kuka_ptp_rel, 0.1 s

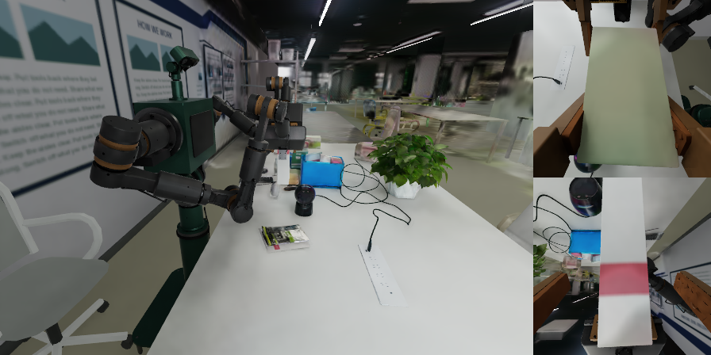R joints 155 -114 81 99 56 -119 -16, 402 -68 339, 1 82 -57, -100 0 0, 72. L joints -145 -105 128 -110 -58 107 2, 400 15 369, 0 -71 -71, -100 1 -1, 42. Camera 429 -985 567, -9 94 -34, 100 10 0

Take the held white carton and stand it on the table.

R: PTP_REL {A1 -0.55, A2 -0.16, A3 -0.33, A4 -0.41, A5 -0.21, A6 0.53, A7 -0.87}
R: GRIP(71.3)
L: GRIP(35.4)
